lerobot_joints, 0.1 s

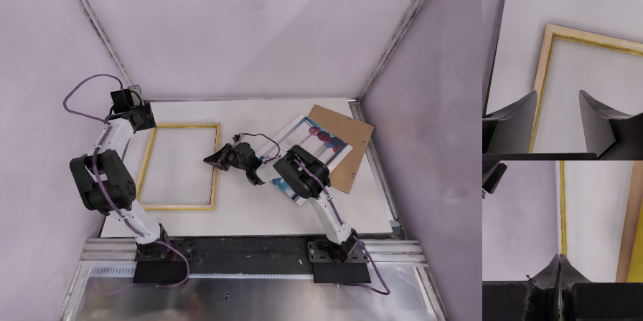R joints 45 134 71 51 -17 83, 349 174 73, 44 87 -21, -4 -21 -98, 1. L joints 14 103 81 -20 1 1, 471 423 163, 73 16 -66, 22 -98 0, 49. Camera -120 10 856, 51 3 -86, 1 -100 -3
{"right_j1.pos": 45.1, "right_j2.pos": 134.0, "right_j3.pos": 70.8, "right_j4.pos": 50.8, "right_j5.pos": -17.3, "right_j6.pos": 83.3, "right_grip.pos": 1, "left_j1.pos": 14.2, "left_j2.pos": 103.1, "left_j3.pos": 80.9, "left_j4.pos": -19.9, "left_j5.pos": 0.8, "left_j6.pos": 1.4, "left_grip.pos": 57}

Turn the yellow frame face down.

{"right_j1.pos": 44.7, "right_j2.pos": 134.7, "right_j3.pos": 72.5, "right_j4.pos": 49.1, "right_j5.pos": -17.7, "right_j6.pos": 83.4, "right_grip.pos": 0, "left_j1.pos": 14.2, "left_j2.pos": 103.1, "left_j3.pos": 80.9, "left_j4.pos": -19.9, "left_j5.pos": 0.8, "left_j6.pos": 1.4, "left_grip.pos": 58}
